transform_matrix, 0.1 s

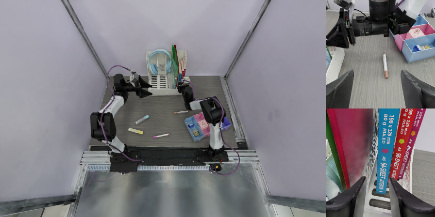R 552 -113 139, 98 20 -2, 20 -98 2, 29. L 372 112 294, 5 -100 0, -100 -5 3, 58. Camera -167 10 966, 50 2 -86, 0 -100 -3
right matrix: 0.011 0.198 0.980 0.552 0.027 -0.980 0.197 -0.113 1.000 0.024 -0.016 0.139; gripper: 0.029
left matrix: 0.028 -0.998 0.051 0.372 0.005 -0.051 -0.999 0.112 1.000 0.028 0.004 0.294; gripper: 0.058

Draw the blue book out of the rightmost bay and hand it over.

right matrix: -0.030 0.163 0.986 0.566 0.001 -0.987 0.163 -0.115 1.000 0.006 0.029 0.152; gripper: 0.030
left matrix: 0.029 -0.998 0.052 0.372 0.006 -0.051 -0.999 0.112 1.000 0.030 0.004 0.294; gripper: 0.057
